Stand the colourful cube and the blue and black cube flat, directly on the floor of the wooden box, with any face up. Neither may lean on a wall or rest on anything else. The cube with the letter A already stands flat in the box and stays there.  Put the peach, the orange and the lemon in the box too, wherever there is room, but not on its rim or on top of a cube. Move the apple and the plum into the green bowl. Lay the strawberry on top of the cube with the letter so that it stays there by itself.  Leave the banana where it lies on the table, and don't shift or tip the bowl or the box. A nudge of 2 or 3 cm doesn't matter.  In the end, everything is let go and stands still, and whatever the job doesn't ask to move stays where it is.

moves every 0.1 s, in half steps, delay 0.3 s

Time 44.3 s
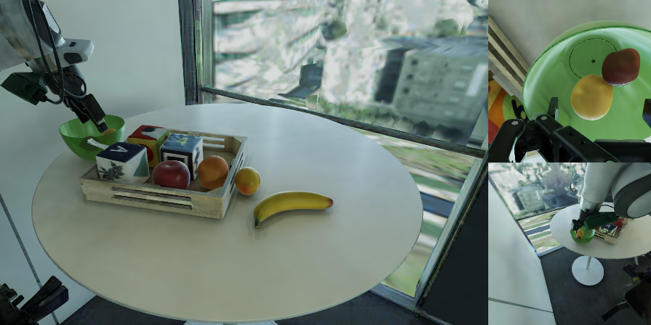C529 R409580433520595526421500561084e400450323

R502488501
R500490500
R501490498
R500492496
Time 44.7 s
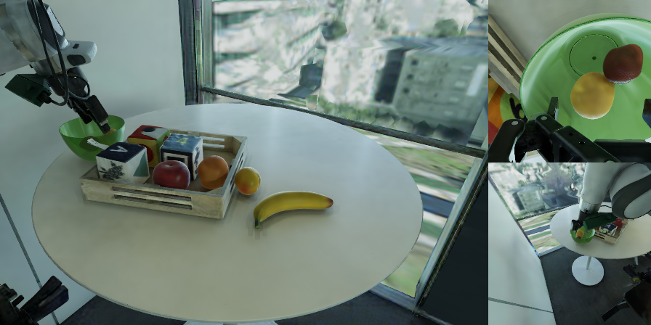C529 R410580434520594526421500562084e401451324

R500492496
R501494494
R501496494
R501500491
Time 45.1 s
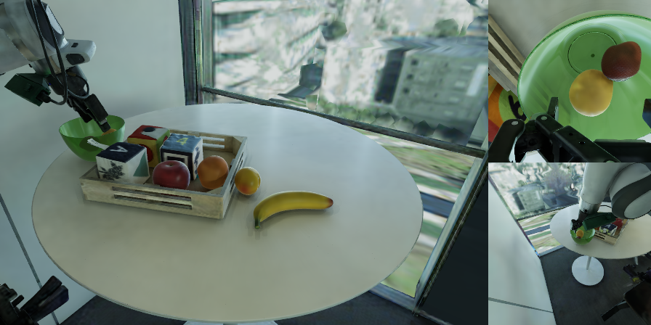C529 R409579435521594527421500562084e400450324

R501502491
R500502493
R500500496
hold
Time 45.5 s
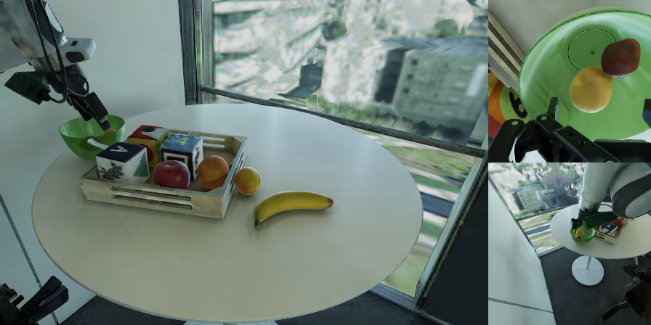C529 R410579435521594527421500562084e400450324

hold
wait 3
R505520508500506500481
R508538514500512500481
R512554519500512500483
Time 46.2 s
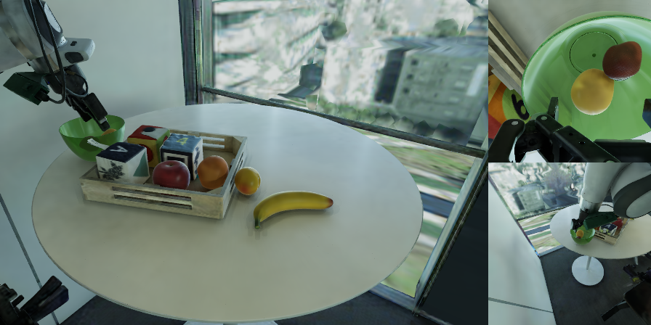C529 R410579434521594527421500562084e400450323

R511564525500508500493
R509562531
R506556536
R505550534
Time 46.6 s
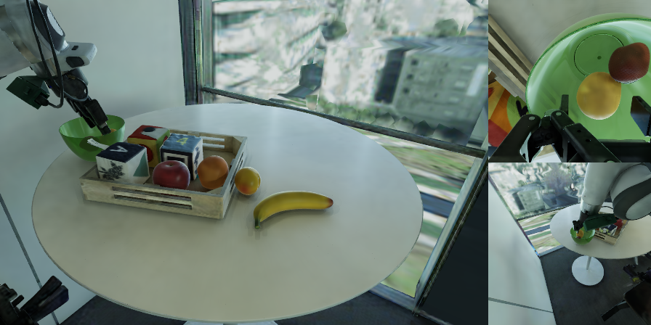C529 R411582433523594525424500565065e400451325

R504544533
R501534529
R501526526
R500518523
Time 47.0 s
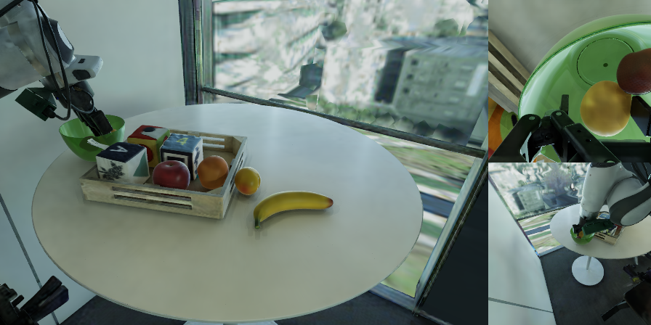C529 R413588434523594525425501566065e400454329

R498514522
R498512520
R499510513
R499506509
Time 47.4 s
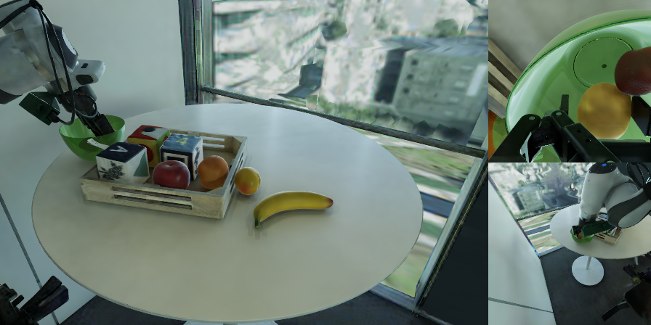C529 R413590436523594525425500566065e401456331

hold
hold
R499496497
R499496497
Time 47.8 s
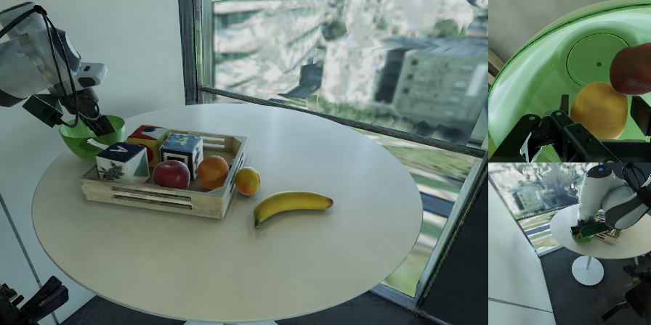C529 R413592438523594526425500566065e401458333

R500496496
R500496496
R500496496
R500496496
R500496496
R500496496
R500496496500500500460
R500496496500500500460
R499496495500500500460
R499498495498500499460
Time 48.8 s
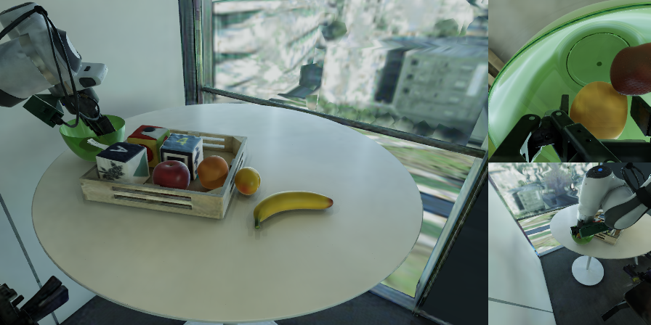C529 R413592438523594526425500566063e401458333

R499500495498500499460
R499500495498500499460
R499500497498500499460
hold
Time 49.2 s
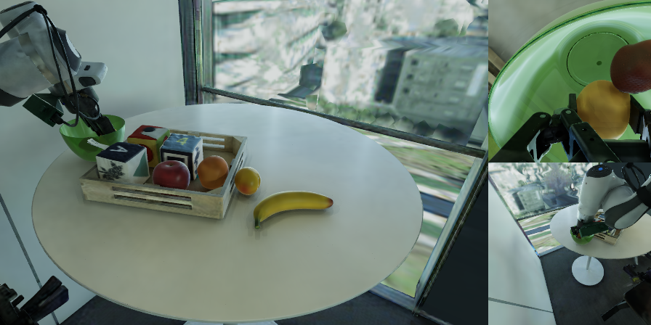C529 R413592438523594526425500566051e401458333

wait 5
R502476497
R501454494
R500426496
R497408493
R514384488498504503490
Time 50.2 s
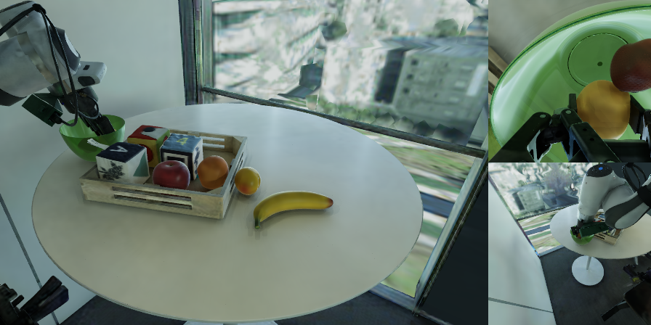C529 R413591438523594526425500566051e400457332

R534368483498510503490
R581380474498514503490
R616400470498518503490
R646442464498518503490
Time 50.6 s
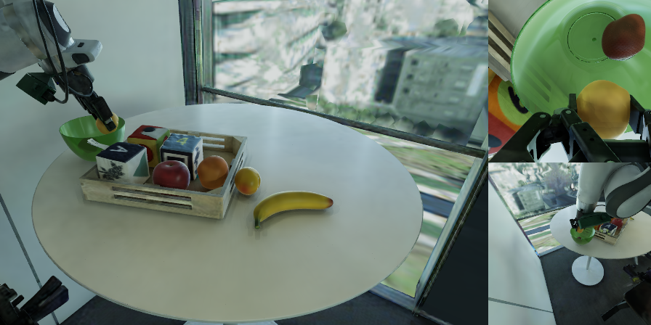C529 R414577438525593526427501568051e400452326

R660476463497518505490
R666500465497518505490
R666510469497520505490
R664508475500520504490
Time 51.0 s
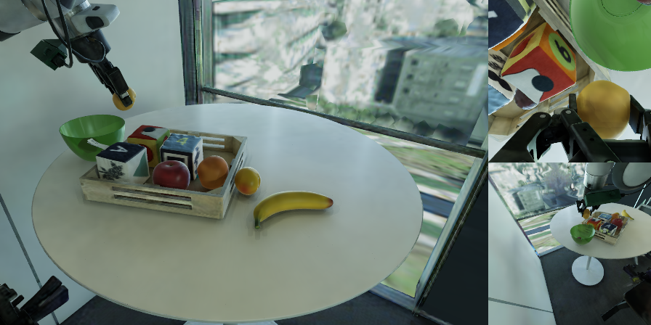C529 R431561435528593523435501576051e402446316

R664508484500520504490
R666518493501518505490
R668530496501518505490
R651562502500518504490
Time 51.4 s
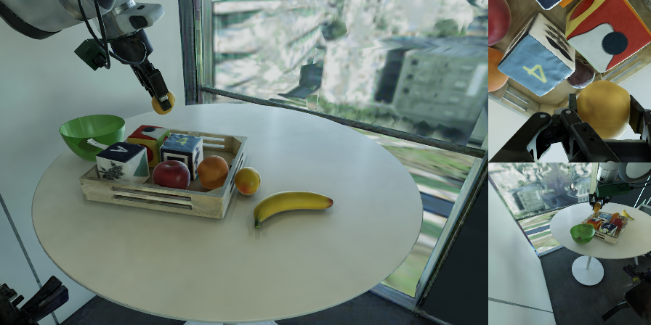C529 R457560427531593518445501584051e407446315

R633588508501516503490
R591612520501512503490
R561624530503510502490
R535616535505506503490
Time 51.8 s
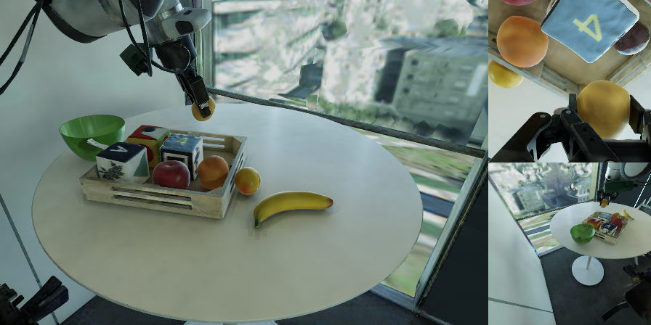C529 R481563421532594514456502590051e414449317

R522602537506504501490
R519584535507502500490
R517572534507500500490
R516558528505500499490
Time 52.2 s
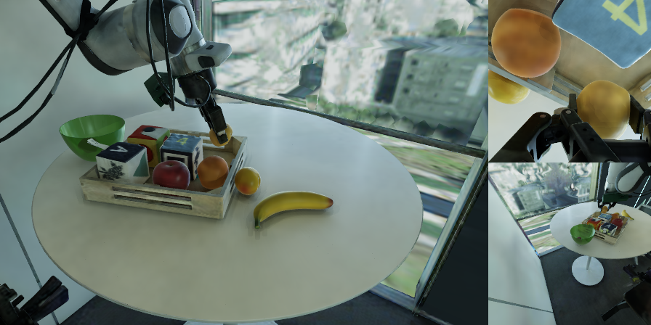C529 R489578420531594511460503592051e420456325

R514550523505500499490
R514534523507500497490
R514524523507500497490
R514516523507500497490
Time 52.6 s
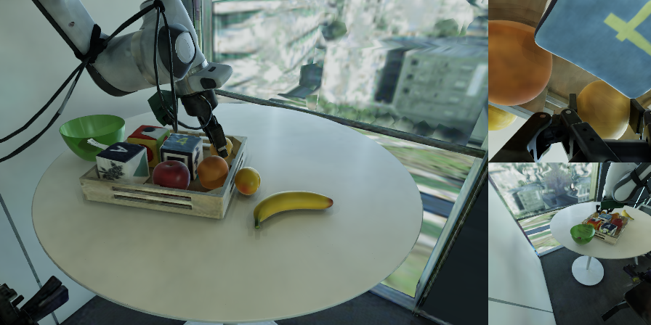C529 R489588421530595511461502592051e422461329

R515512521507500497490
R515512521
R515514521
R513514517
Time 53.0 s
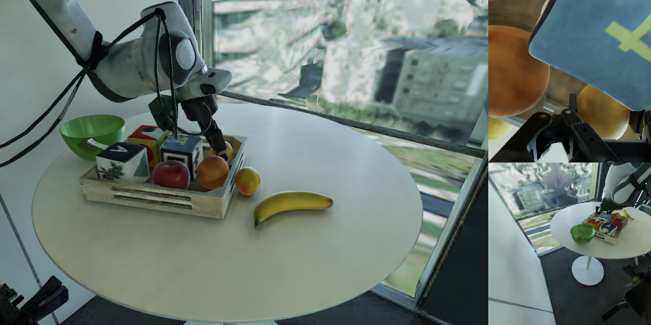C529 R489590421531595511461502592051e422462330

R511512513
R506508509
R502502504
hold
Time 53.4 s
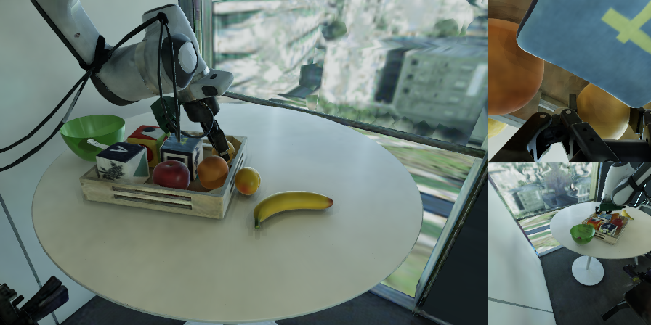C529 R490591423531594513461500592051e423464331

hold
hold
hold
hold
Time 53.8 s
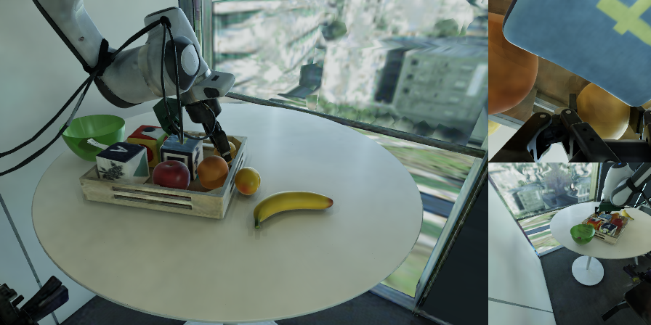C529 R491591424532594514461500592051e423465332

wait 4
R498500496499500502516
R498500496499500502516
R498498496499500502516
R497498498499500502510
R493484496
R488470493
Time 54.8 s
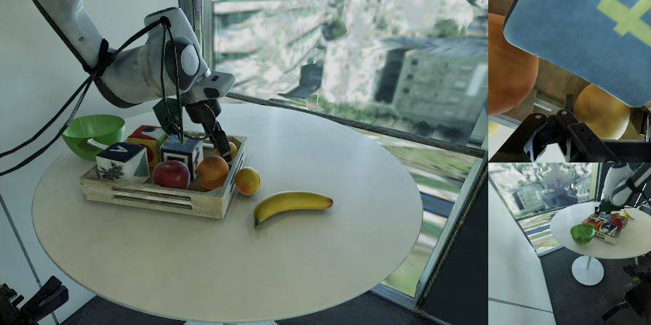C529 R491591424532594514461500592061e423465332

R482442491498502503500
R475414487499506506500
R449378483499518518500
R423352481498530527500
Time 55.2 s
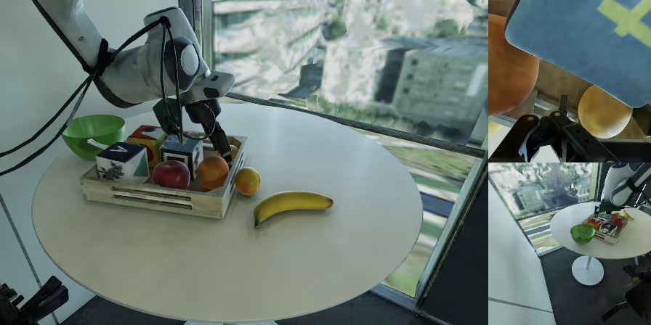C529 R491591424532594514461500592067e423464332

R380364486498540538500
R348388492499546544500
R322438500500550547500
R315480505500550547500
